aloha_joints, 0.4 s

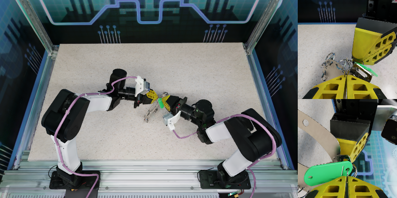R joints 27 92 18 69 -27 -90, 303 -64 157, 58 81 -7, 7 4 100, 3. L joints -27 109 55 28 61 23, 320 -26 146, -2 -97 -23, -100 2 0, 2. Camera -159 -2 953, 50 1 -86, 0 -100 -1
[-0.479, 1.907, 0.961, 0.488, 1.059, 0.394, 0.02, 0.476, 1.605, 0.322, 1.205, -0.477, -1.579, 0.03]

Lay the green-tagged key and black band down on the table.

[-0.479, 1.906, 0.966, 0.478, 1.044, 0.395, 0.00, 0.475, 1.598, 0.324, 1.188, -0.472, -1.579, 0.00]
